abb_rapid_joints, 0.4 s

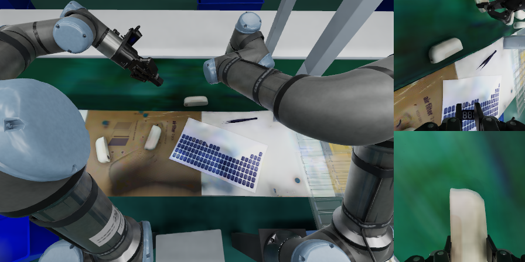R joints -67 -126 -87 -44 92 -219, 723 -142 58, 18 11 -98, -87 49 -10, 40. L joints -76 -111 -91 -94 52 37, 569 132 195, -18 -69 -70, -19 -68 71, 18. Camera 88 -10 774, 43 0 -90, 0 -100 0
T_ROB_R: MoveAbsJ [-67.5,-126.4,-87.4,-44.1,91.9,-218.7], vmax, fine, tool0;
T_ROB_R: g_MoveTo 39.5;
T_ROB_L: MoveAbsJ [-76.4,-110.6,-91.3,-93.8,51.6,37.4], vmax, fine, tool0;
T_ROB_L: g_MoveTo 18.1;

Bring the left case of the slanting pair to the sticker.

T_ROB_R: MoveAbsJ [-54.5,-118.6,-106.3,-13.8,93.6,-253.0], vmax, fine, tool0;
T_ROB_R: g_MoveTo 0.4;
T_ROB_L: g_MoveTo 8.1;
